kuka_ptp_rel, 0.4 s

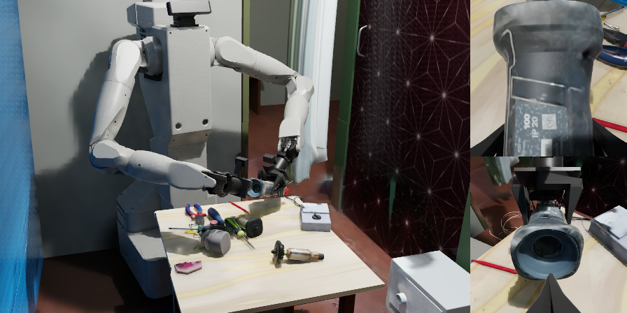R joints -34 -27 52 81 -19 -2 76, 496 63 155, -39 83 -40, 91 42 -1, 0. L joints 12 66 -49 -111 39 10 23, 443 170 104, 34 -75 -57, -91 -42 1, 64. Camera 1925 -765 881, -83 45 -34, 48 88 0

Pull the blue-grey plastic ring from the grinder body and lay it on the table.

R: PTP_REL {A1 1.20, A2 1.99, A3 1.62, A4 0.36, A5 1.59, A6 -0.48, A7 -2.70}
L: GRIP(22.8)
